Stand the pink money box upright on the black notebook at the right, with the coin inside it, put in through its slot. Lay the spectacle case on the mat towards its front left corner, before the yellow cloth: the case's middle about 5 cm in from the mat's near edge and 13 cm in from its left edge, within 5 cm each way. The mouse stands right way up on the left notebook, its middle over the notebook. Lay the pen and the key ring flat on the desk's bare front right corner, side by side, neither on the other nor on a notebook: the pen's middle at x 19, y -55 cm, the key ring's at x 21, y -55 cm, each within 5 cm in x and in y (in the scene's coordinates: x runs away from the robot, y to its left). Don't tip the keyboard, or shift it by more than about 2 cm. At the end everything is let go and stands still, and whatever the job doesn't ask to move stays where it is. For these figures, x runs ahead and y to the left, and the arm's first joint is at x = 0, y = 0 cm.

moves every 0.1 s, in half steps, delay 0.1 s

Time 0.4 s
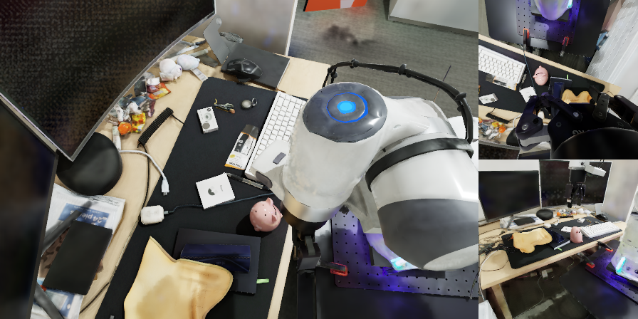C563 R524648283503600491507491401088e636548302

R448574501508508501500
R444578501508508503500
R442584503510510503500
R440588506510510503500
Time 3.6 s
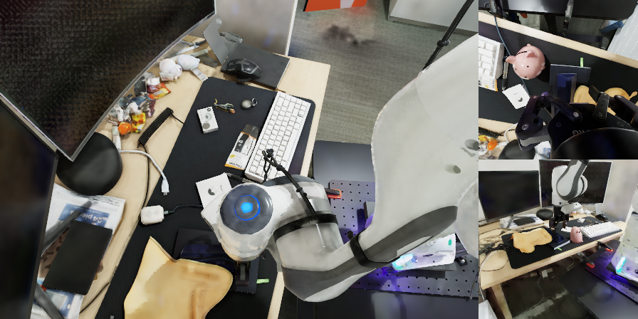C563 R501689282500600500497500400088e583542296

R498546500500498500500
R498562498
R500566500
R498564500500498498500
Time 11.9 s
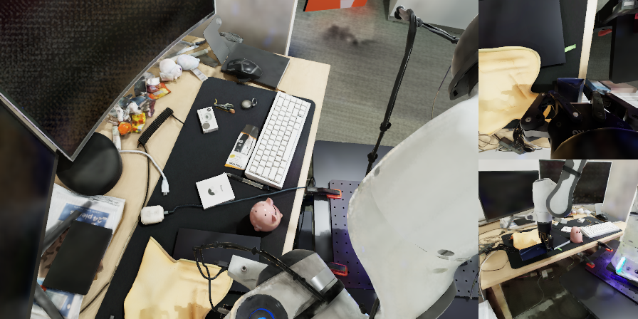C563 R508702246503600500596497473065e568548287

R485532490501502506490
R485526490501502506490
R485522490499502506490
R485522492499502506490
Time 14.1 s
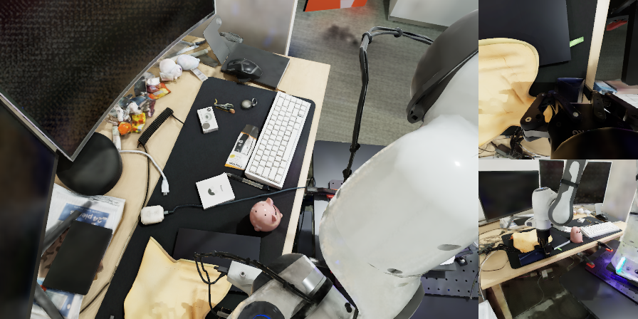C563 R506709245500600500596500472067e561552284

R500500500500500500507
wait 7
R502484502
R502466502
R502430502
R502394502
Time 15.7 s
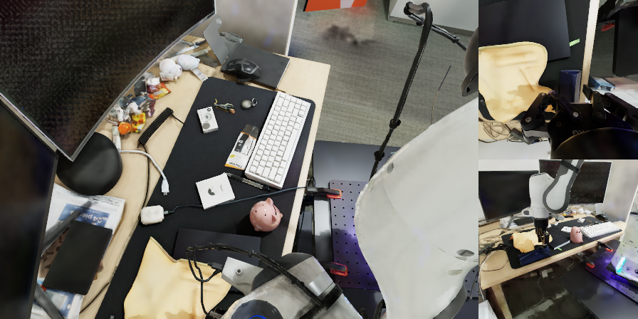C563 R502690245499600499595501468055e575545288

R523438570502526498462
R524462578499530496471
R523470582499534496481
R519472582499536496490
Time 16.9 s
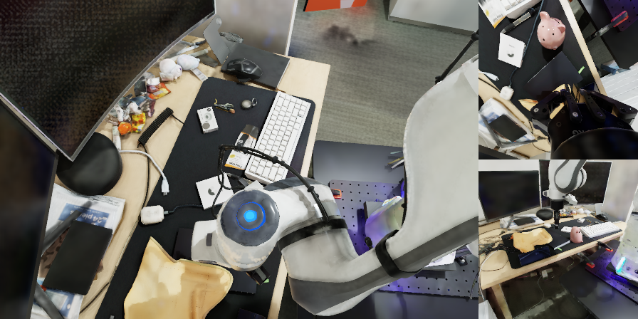C563 R500680281499600501563501422017e591540296

R516490575498540496500
R516490577498542498500
R516490560498536498500
R515490571498538498500
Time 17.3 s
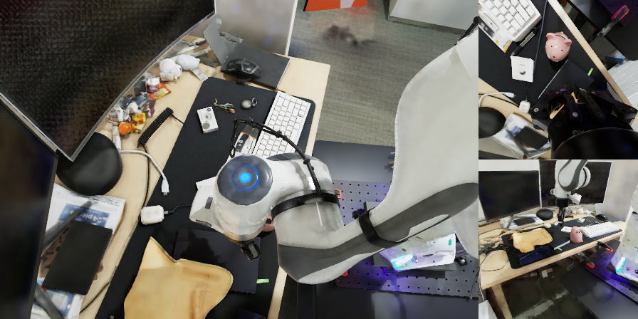C563 R499680291499600500548501412017e592540298

R514490575498542498500
R514490563500534498500
R511490571500536498500
R508490578500540498500
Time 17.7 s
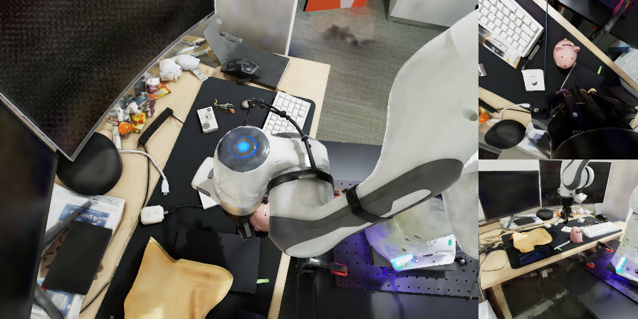C563 R499680302499600500528500404017e592540299

R508490563500534498500
R505490572500536498500
R502490578500540498500
R500492564500534498500
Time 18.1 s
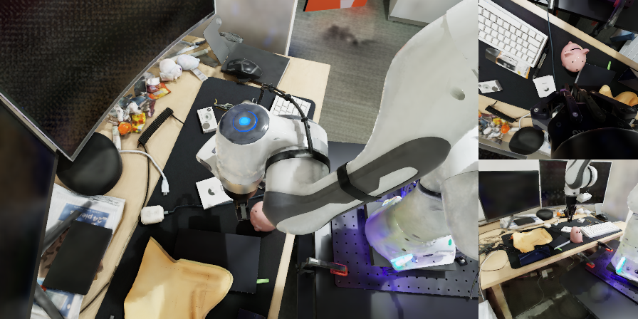C563 R499679312498600500512500401017e592540301

R499496569499538496500
R499502569499542496500
R496518575499544494500
R497534583499540494500
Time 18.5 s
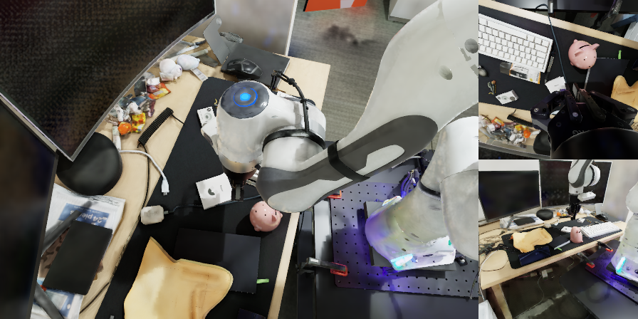C563 R499679322498600500491500400017e590541302

R495536569499532496500
R494552559499526496500
R490560548500522498500
R491564539500518498500
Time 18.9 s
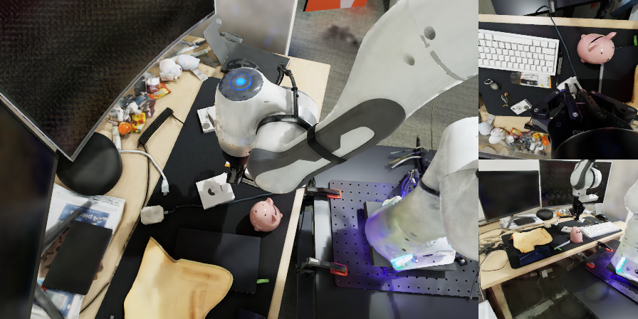C563 R499684332499600500474500403017e584542305

R490558536500516498500
R492550529498512500500
R491540525498510500500
R492532519498510500500
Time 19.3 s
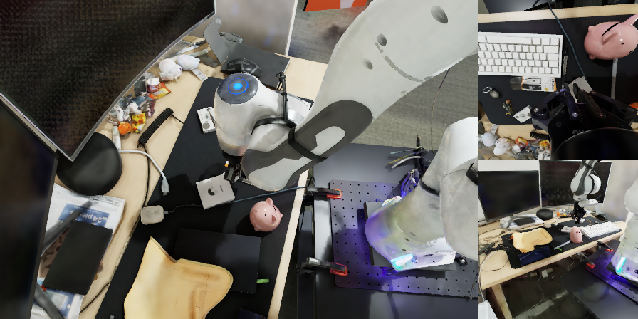C563 R499692337500600501467501406017e576544309

R494526513498508500500
R493518509498506500500
R495518505
R494518503
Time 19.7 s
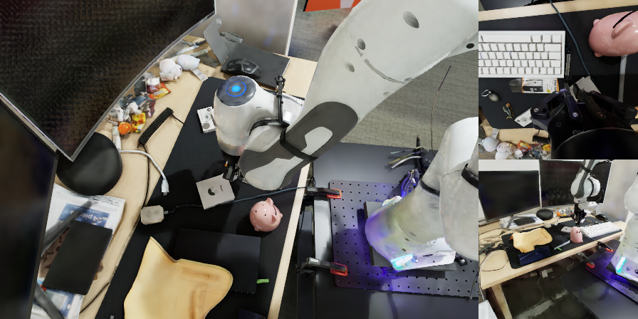C563 R498696339500600501464501407017e572546310

R496520502
R496518502
R496514501
R496508501
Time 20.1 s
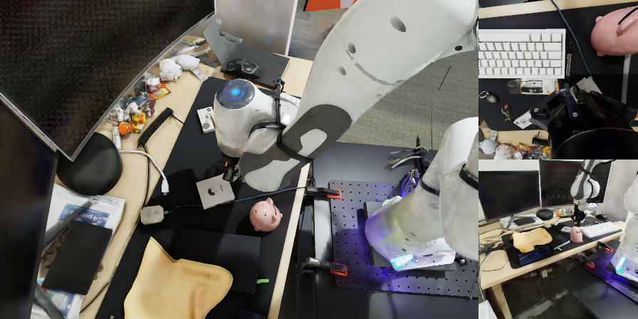C563 R498699340501600501464501407017e570547311

R496504501
hold
hold
hold
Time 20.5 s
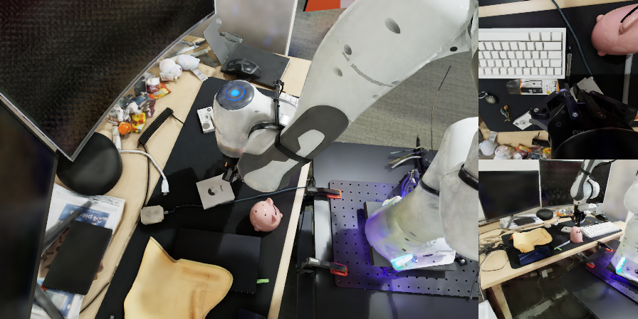C563 R498699340500600501463501407017e569547311

hold
hold
hold
hold
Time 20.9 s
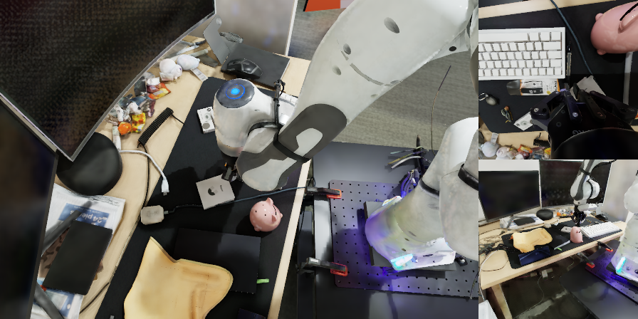C563 R498699340500600500462500407017e569547311

hold
hold
hold
hold
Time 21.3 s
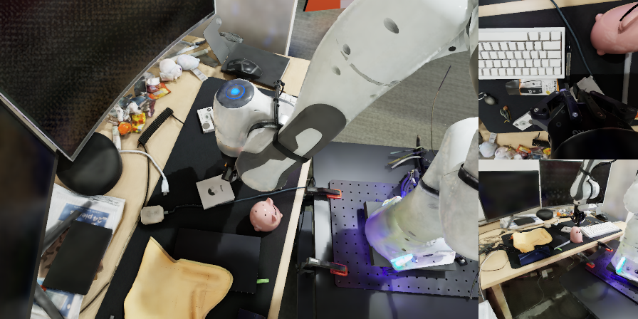C563 R498699340500600500463500407017e569548311

R500508500
R502518502
R502528502
R502536502
R502538502
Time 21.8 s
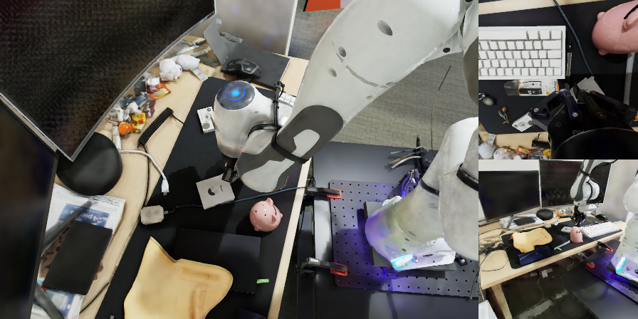C563 R498702340500600500463500407017e567549312

R502540502
R500536502
R500534502
R500526502
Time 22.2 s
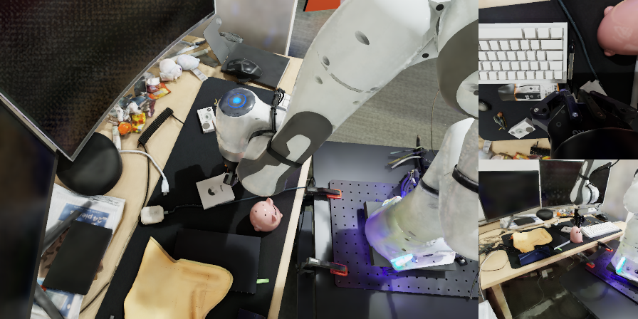C563 R498706340500600500463500407017e563551313

R498520502
R498512500
R498506500
R500500500
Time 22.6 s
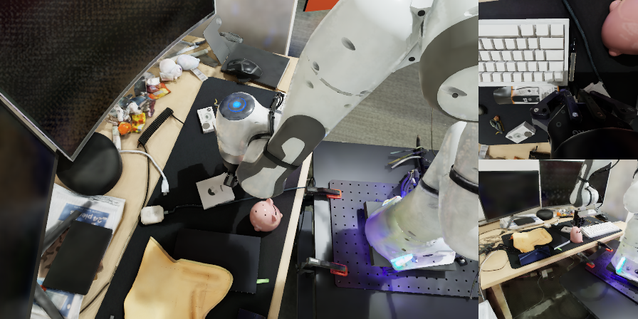C563 R498709340500600500463500407017e561552314

hold
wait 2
R500500500500500500482
R500500500500500500482
R500500500500500500485
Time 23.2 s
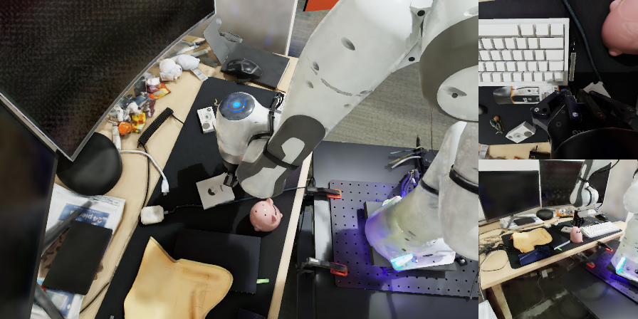C563 R498709340500600500463500407010e561552314

R500500500500500500489
R500500500500500500489
R500500500500500500489
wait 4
R500488500
R500476498
R498456498
R500438498
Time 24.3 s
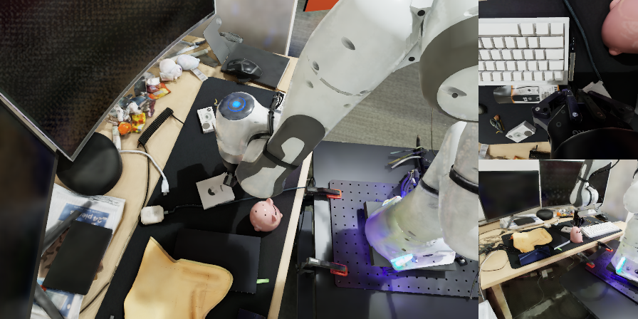C563 R498709341499600500463500407010e561552314

R503422496
R507412493
R511418493
R513430492
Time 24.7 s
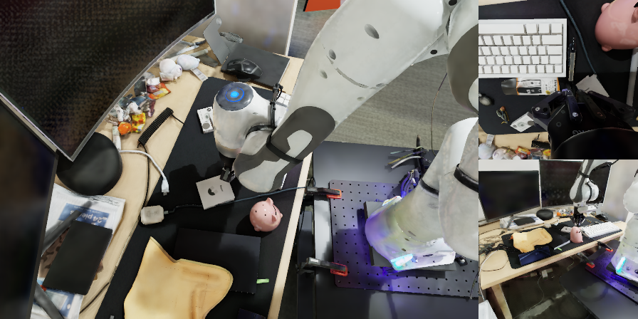C563 R495700341498600500463499407010e567549312

R517452492
R519472491
R521484491
R523490491
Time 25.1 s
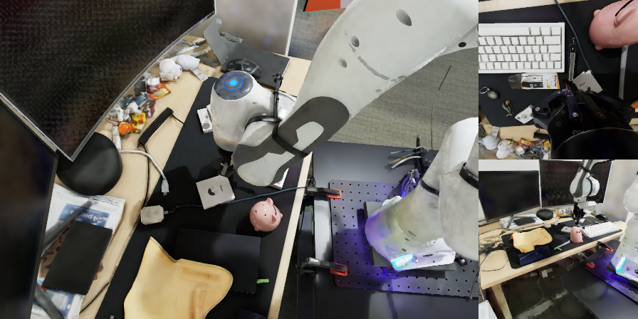C563 R495695341498600500463499407010e571546311

R521490491
R521490491
R517490494
R514490498
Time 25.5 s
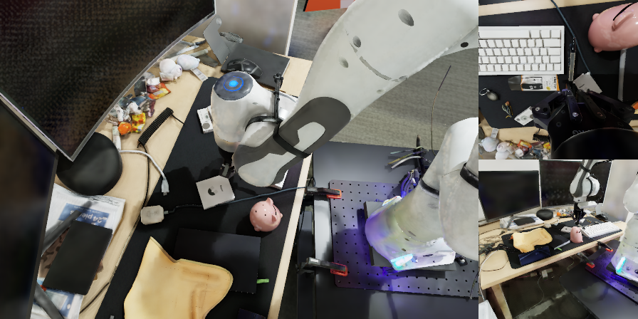C563 R496695340499600499464499407010e572546310

R510492501
R504496501
hold
hold
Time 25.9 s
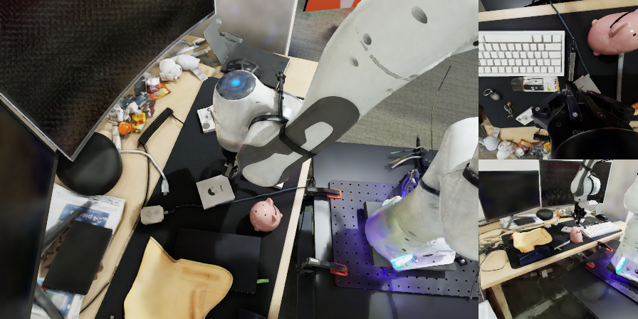C563 R498693340500600500464500407010e574545310

R498504502
R498504502
R498504502
R498504502
R498504500
R498504500
R496502501
R496502501
R508502515500506500490
R518502530500512500490
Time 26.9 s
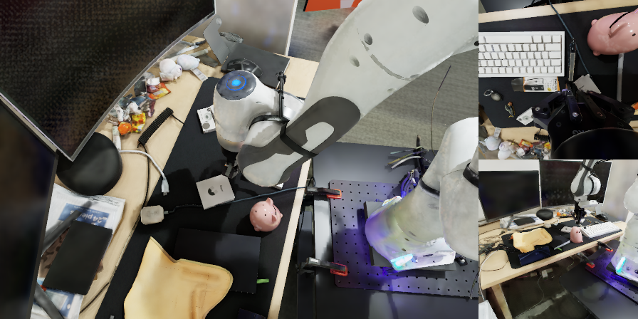C563 R498693340500600500463500407010e574545310

R533502552500520500490
R547502571500526500490
R547500571500528500490
R552498572500530502490
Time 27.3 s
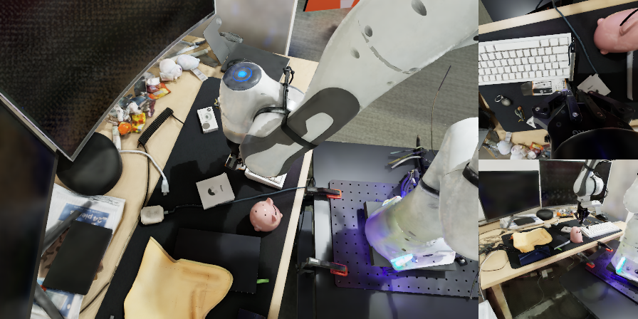C563 R502694347501600500455501411010e575545311

R552496572500530502490
R554496574500532502490
R542494557501526504490
R542492557499526504490
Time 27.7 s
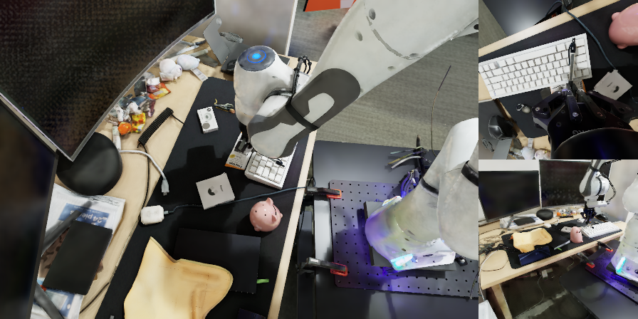C563 R511695360502600500440501420010e576545314

R544492559499528504490
R549492568499532504490
R539492555499526504490
R540492557499528504490
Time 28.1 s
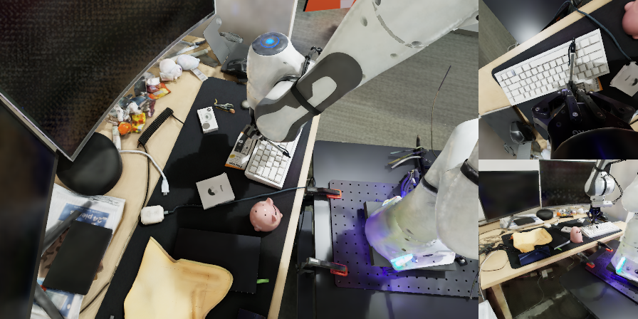C563 R518695370502600500430502428010e578545316

R540492559499530506490
R543492571499534506490
R532492560499526504490
R533494564501528504490
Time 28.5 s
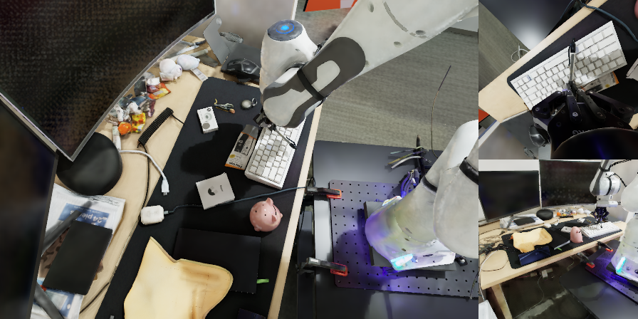C563 R525694377502600500422501437010e579545318

R533496568501530504490
R540498577499534504490
R533500564498526502490
R535502568498526502490
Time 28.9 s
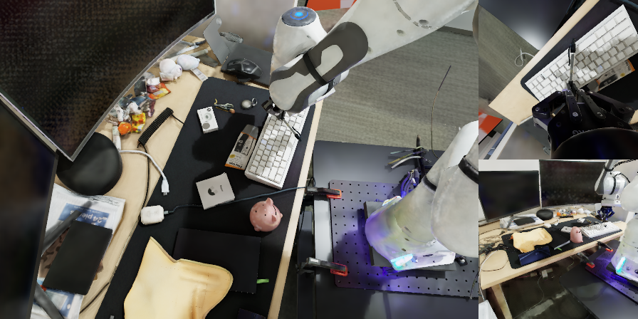C563 R532693388501600501413501450010e580546321

R535502570498528502490
R541502579498532502490
R533502566498526500490
R533502570498528500490
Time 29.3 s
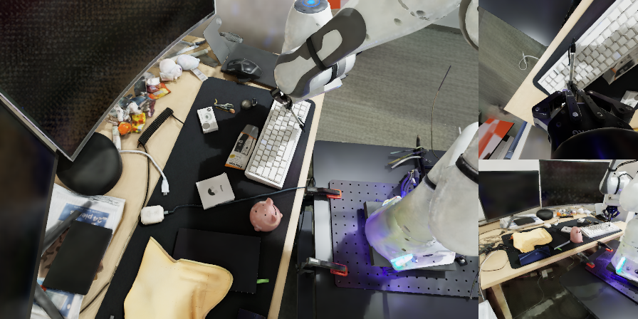C563 R539693397501600501407501462010e580547324

R536502572496530502490
R541502581496534502490
R533502568498526502490
R536504572498526500490
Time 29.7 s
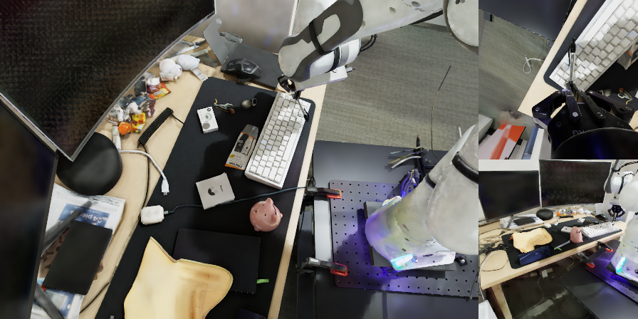C563 R545693405501600501403501474010e579548327

R534504572498528502490
R539504582498532502490
R531504569498526502490
R534504572498528502490
